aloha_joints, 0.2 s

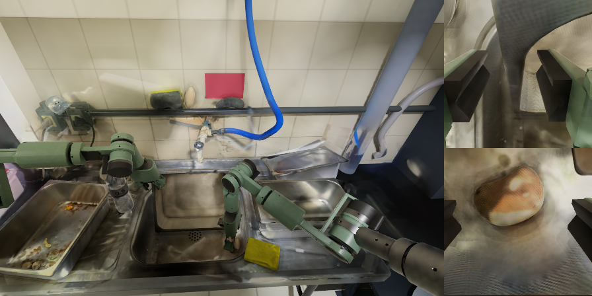R joints 151 -101 -122 -47 25 97 -26, 558 -62 55, 7 -9 -99, 95 -30 9, 74. L joints 21 61 -12 -93 -52 79 -84, 686 264 204, 37 2 -93, 7 -100 1, 36. Torso joints 678. Base. Camera 99 0 836, 80 -1 -59, 0 -100 2
[0.367, 1.072, -0.213, -1.625, -0.913, 1.372, -1.461, 0.48, 2.638, -1.758, -2.131, -0.813, 0.433, 1.699, -0.451, 0.98, 0.678, 0.000, 0.000, 0.000]

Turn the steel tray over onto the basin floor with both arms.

[0.367, 1.072, -0.213, -1.625, -0.913, 1.372, -1.461, 0.50, 2.645, -1.763, -2.132, -0.773, 0.453, 1.689, -0.482, 0.99, 0.678, 0.000, 0.000, 0.000]
